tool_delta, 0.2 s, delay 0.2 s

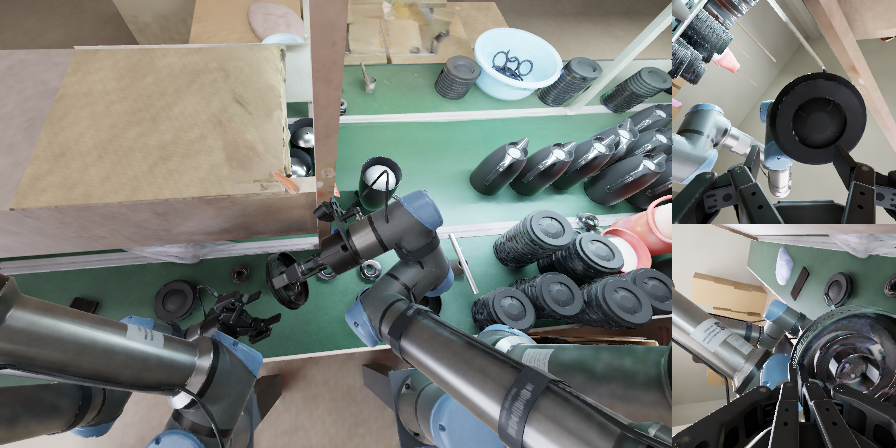R -82 545 113, -84 43 -32, 33 88 34, 3. L -120 649 78, 84 -44 32, -54 -64 55, 72. Camera 896, 5 91 40, 100 -5 0

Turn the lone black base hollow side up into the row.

R500500500500500500497 L533483440531505522501
